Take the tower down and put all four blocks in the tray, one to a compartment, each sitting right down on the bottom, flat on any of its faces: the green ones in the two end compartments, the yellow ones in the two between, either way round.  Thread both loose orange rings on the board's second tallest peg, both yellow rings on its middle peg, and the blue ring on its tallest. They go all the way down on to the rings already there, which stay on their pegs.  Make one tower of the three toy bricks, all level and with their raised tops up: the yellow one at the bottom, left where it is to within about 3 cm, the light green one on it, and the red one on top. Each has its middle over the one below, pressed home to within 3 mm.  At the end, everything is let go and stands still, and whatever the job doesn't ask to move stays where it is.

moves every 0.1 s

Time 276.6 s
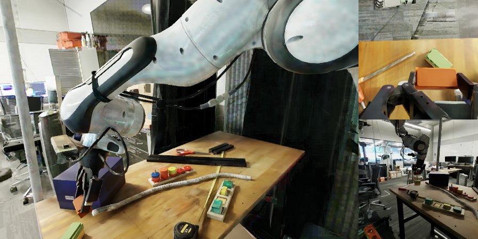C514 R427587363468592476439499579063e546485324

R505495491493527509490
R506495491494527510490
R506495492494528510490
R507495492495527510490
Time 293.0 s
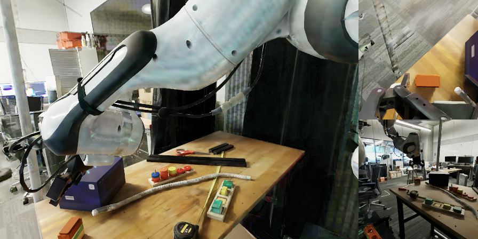C514 R417577364445583503504500600080e548482313

done
